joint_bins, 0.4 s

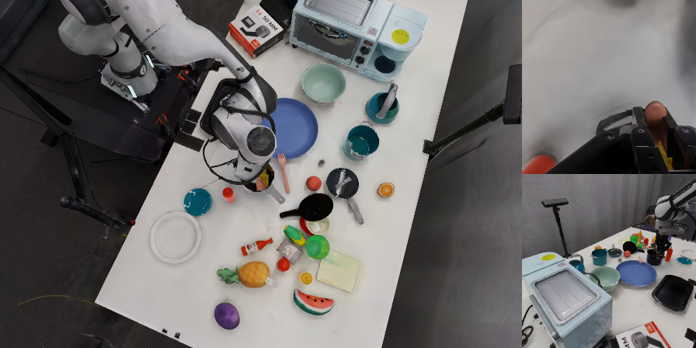R joints -16 25 -4 -107 8 118 16, 543 -169 95, -20 17 -96, 66 76 0, 15. Camera 713 -482 1090, -10 26 -96, 93 37 0

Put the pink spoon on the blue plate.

131 104 128 118 125 115 134 0
